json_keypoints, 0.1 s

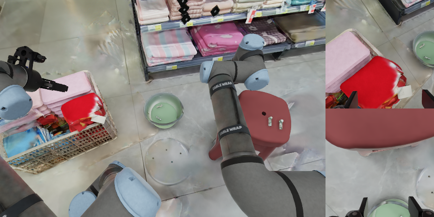R 661 -198 442, 1 0 -100, -98 21 -1, 59. L 374 486 604, 48 0 -88, 0 -100 0, 87. Camera 87 -38 1171, 47 14 -87, 28 -96 0
{"right": {"points": [659.9, -198.2, 562.5, 699.6, -206.2, 442.8, 622.1, -189.9, 442.2]}, "left": {"points": [316.8, 486.3, 709.2, 374.4, 432.5, 604.1, 374.1, 539.6, 603.7]}}

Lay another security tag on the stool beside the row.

{"right": {"points": [690.6, -99.7, 465.1, 729.5, -94.0, 345.1, 651.4, -105.1, 345.1]}}
